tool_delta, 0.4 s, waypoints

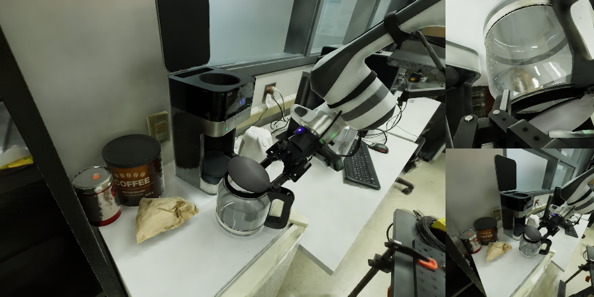R 141 374 437, -66 70 -27, 19 -19 -96, 88. Camera 658, 4 55 83, 100 -7 0

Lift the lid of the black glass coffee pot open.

R504499501501501500500
